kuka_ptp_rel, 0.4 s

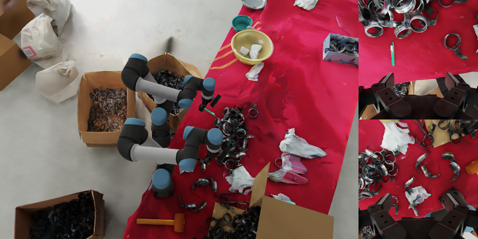R joints -199 -116 93 -69 -90 23, 311 -194 1186, 4 -2 -100, -66 -75 -1, 85. L joints -203 -116 117 -90 -89 17, 332 238 1017, -1 3 -100, -64 -76 -2, 85. Camera 98 -733 2726, 2 46 -89, 100 -7 -1

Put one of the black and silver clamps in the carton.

R: PTP_REL {A1 3.37, A2 1.00, A3 -17.91, A4 16.94, A5 -0.13, A6 3.38}
